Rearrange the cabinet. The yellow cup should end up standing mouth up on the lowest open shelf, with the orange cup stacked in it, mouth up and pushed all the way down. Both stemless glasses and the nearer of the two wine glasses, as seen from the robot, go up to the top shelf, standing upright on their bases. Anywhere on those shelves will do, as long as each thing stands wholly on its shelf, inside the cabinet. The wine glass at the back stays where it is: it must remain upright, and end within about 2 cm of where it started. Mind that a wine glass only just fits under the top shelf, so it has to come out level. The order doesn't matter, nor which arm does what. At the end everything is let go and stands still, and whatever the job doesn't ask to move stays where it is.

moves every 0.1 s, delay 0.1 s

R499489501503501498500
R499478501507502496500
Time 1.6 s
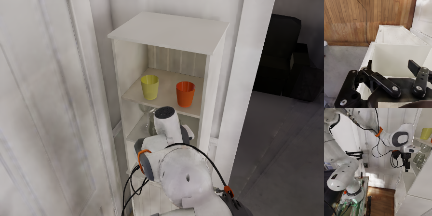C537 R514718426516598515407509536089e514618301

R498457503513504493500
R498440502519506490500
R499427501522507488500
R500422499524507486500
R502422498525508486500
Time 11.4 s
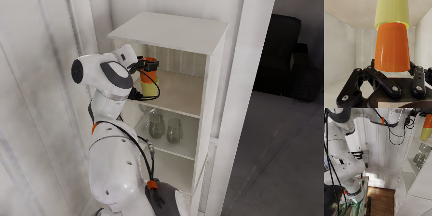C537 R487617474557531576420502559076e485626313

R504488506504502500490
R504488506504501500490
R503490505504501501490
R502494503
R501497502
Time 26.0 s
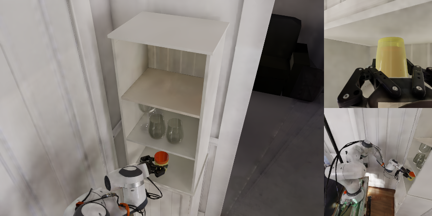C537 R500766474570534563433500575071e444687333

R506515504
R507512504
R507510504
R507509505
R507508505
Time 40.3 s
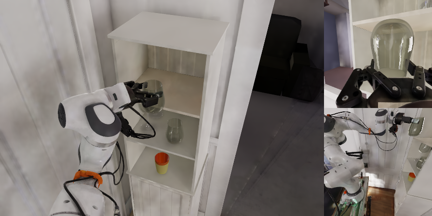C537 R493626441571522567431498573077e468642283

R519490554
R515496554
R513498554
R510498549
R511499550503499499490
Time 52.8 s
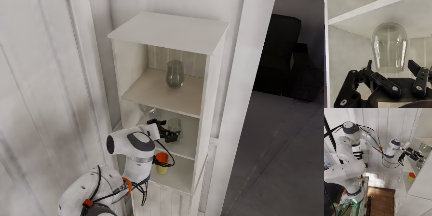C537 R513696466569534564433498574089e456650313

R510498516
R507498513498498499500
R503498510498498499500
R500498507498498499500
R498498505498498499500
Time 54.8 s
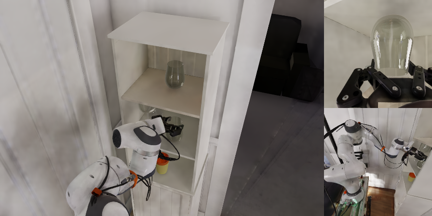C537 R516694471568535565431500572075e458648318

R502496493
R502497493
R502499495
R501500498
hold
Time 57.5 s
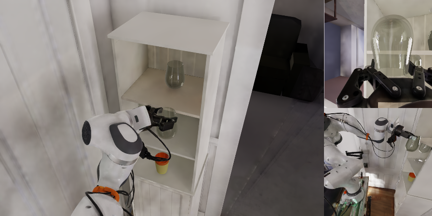C537 R507650435570533563433501574075e474641276

R509425498
R510436514500499503490
R512447529500499503490
R512468542500499503490
R515483550
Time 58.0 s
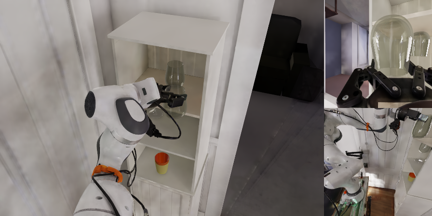C537 R514626436570534563433501574075e478636279

R512492549
R508497550
R506499550503497499490
R504499547504497499490
R504499547505498500490
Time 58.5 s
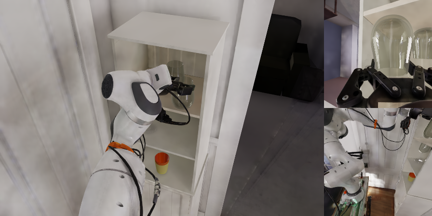C537 R522628451570537561433503574075e481629294

R504499545505498500490
R502498542505498500490
R499495533505498501490
R497495528506499501490
R495495524506499501490
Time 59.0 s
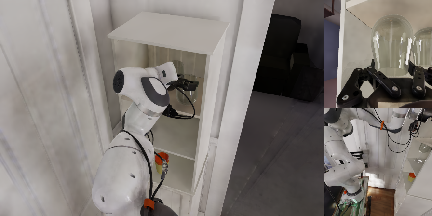C537 R527633463570538561433504574075e483627305

R494496522506499500490
R493496518506498500490
R493496514506498500490
R492497511505499500490
R491499509505499500490
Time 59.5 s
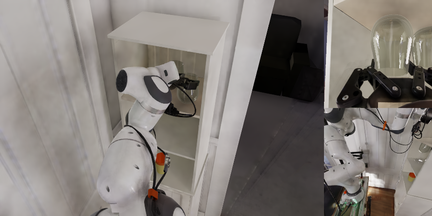C537 R528634467569537562433503574075e484626309

R491501508505499500490
R491501508505499501490
R492501507504499501490
R492501507504499501490
R492501507504499501490
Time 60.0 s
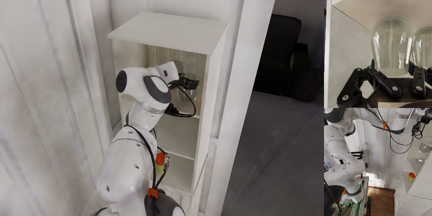C537 R528634468570537562433503574075e484626309

R492501507504499501514
R492501507504499501514
R493501506503499500514
R495500503502499500509
R498497500
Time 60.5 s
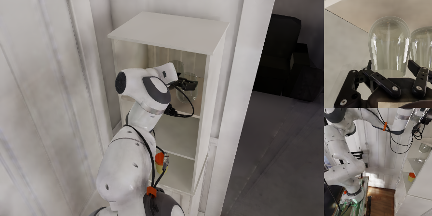C537 R526635469568536563432500573088e484626310

R500496499
R501497498
R501497498
R501498498
R501499498
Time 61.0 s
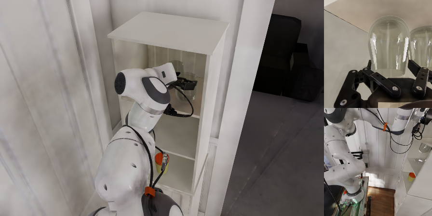C537 R526634470568535564432500573089e483627310

R501500499
R502501496
R502501493
R502502493
R499503494
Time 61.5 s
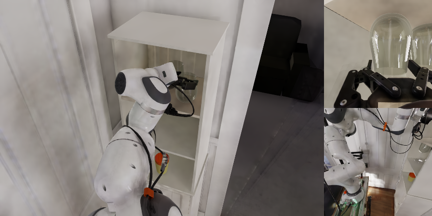C537 R527633469569534564432500574089e483627310

R497504496
R497505497
R497505497
R497505498
R497504498
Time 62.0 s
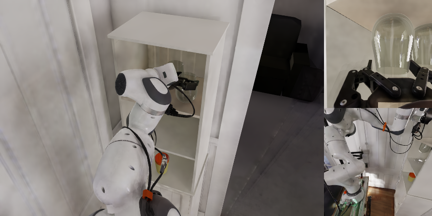C537 R527633468569534564432500574089e482627309

R498503499
R499502499
hold
hold
hold
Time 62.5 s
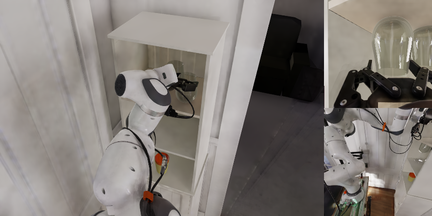C537 R526634467569535564432500573089e483627308

hold
R492500490
R485500479
R475499469
R469499463
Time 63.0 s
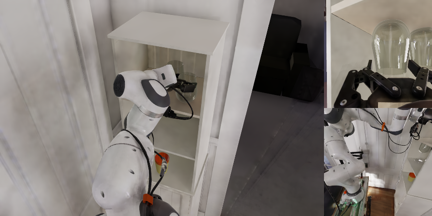C537 R524635465567536565431499572089e482627305

R469500461500501498500
R469504461499499498500
R470507461498496499500
R471510462497495499500
R472518466496493500500
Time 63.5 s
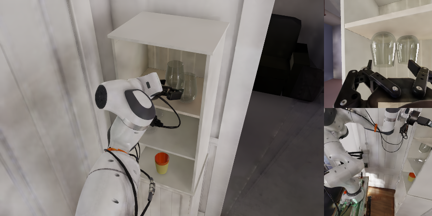C537 R510635454563536569427498568089e479631292

R471524471496492500500
R472529475496491500500
R474535483497491500488
R476539490497491500488
R478542494497491500490
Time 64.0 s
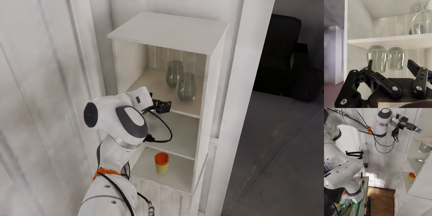C537 R497644444554540574419499559082e482633280

R480545500498491500500
R481547503498492500500
R482548505498492500500
R487535504499495500500
R487535506500495501492
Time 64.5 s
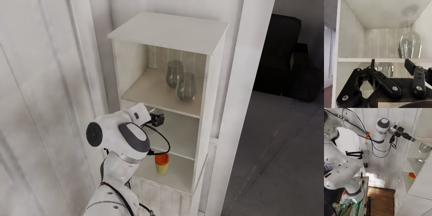C537 R490661444544543579412502548076e482634278

R486537508500495501492
R484543510499494501493
R489534509499496500500
R489535510499496500500
R487537511500495500500
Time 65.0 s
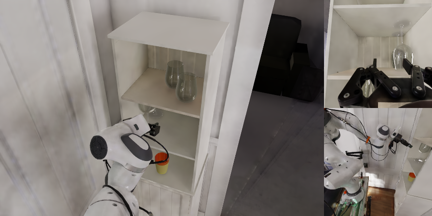C537 R486673445538545581409501542068e480634280

R484544512500494501500
R489535510500496500500
R489536511499495500490
R487537512499494500490
R484544514499493501492
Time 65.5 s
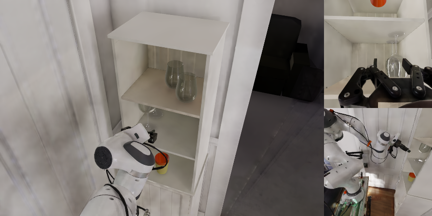C537 R482685448531546583406501535062e476635285

R485546521498493501500
R486545527498494501500
R486543532498494501500
R487530528499496501500
R488523533500496501492
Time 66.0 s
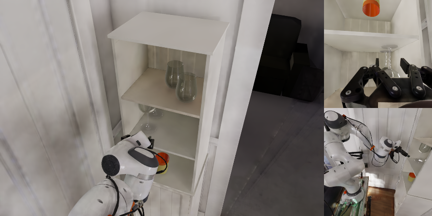C537 R478701454523548584404501526058e469638296

R489517536500497501492
R490515537500497501494
R492513534
R492509531
R492506527
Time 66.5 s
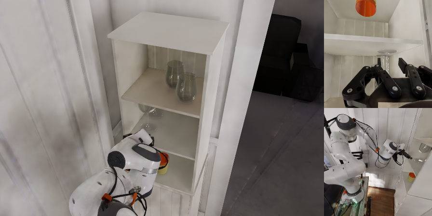C537 R478708464521549585403501523050e464640309

R492504523
R492503520
R492503518
R492503516500498501500
R494503514
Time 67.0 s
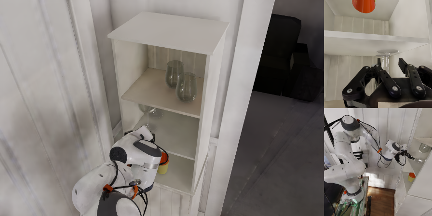C537 R478709470521549585403501523050e463642315

R497503512
R498503510
R496503509
R493502507
R492502507
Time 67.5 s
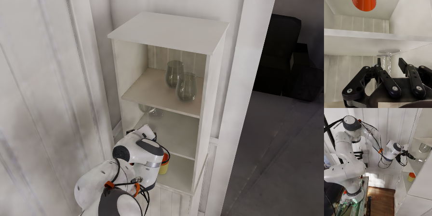C537 R480709472520549585403500523050e464642318

R491502506
R491502506
R493502506
R496501504
R498501503
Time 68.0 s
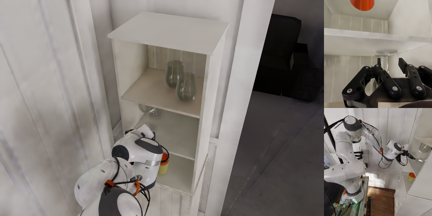C537 R478709473519549585402501521050e464642319

hold
hold
hold
hold
hold
hold
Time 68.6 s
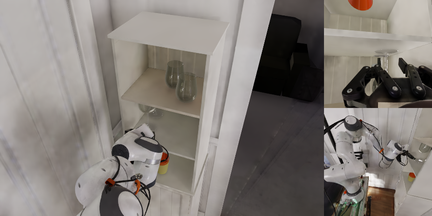C537 R478709474519549585402500521050e464642320

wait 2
R499500510
R498499522
R501498533
R504497537
R506497533
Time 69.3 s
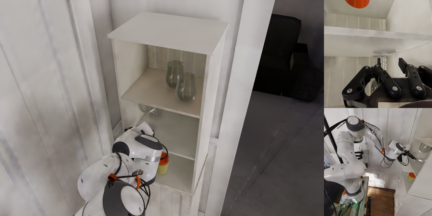C537 R477710480518549585402499521050e465642325

R506497528499501498491
R504497523499500498491
R503498519499500498493
R503498516
R503499513499500497500
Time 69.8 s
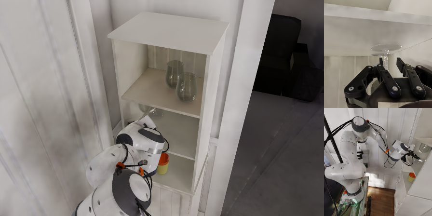C537 R479710488517549586402497522041e467643333

R502499510499500497500
R504499508499500497491
R506499507499500497491
R509500507498500497492
R507500505498500497500
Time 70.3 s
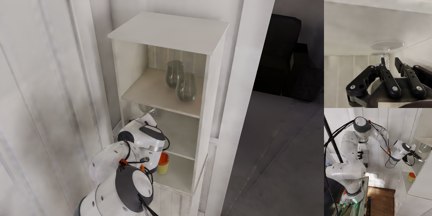C537 R480709491518549586402497522032e468643336

R505500504498500497500
R503499502499500497500
R501500501499500497500
R501500501499500497500
R501500501499500497500
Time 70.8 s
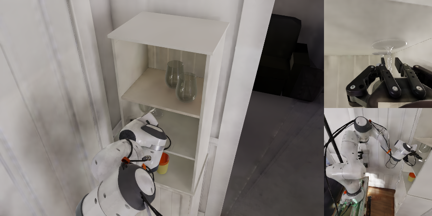C537 R481709492518549585402497522032e469643337

R501500501499500497500
hold
hold
hold
hold
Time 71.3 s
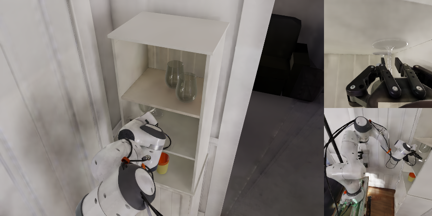C537 R481709493519549585402501521032e469643337

hold
hold
hold
R501501499500500500468
R501500498500500500468
R500500498500500500471
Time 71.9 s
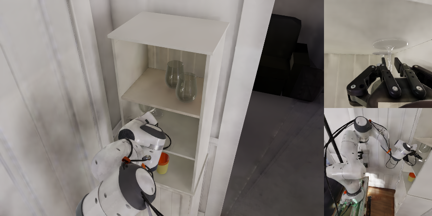C537 R481709493519549585402501521025e470643337

R500500498500500501480
R500500498500500501489
R500500498500500501491
R501499486500500501491
R501498474500500501491
R498497461
